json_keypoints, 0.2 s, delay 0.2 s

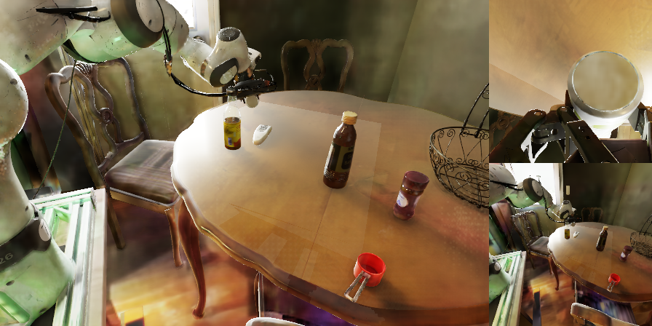R 664 620 74, 42 44 -80, -90 35 -28, 54. Camera 228 -396 483, 31 78 -55, 93 -37 1
{"arm": {"points": [614.2, 567.5, 169.1, 697.2, 607.4, 83.8, 631.3, 632.9, 63.4]}}

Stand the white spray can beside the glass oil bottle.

{"arm": {"points": [615.8, 566.4, 169.6, 682.5, 612.7, 79.3, 649.5, 625.6, 69.1]}}
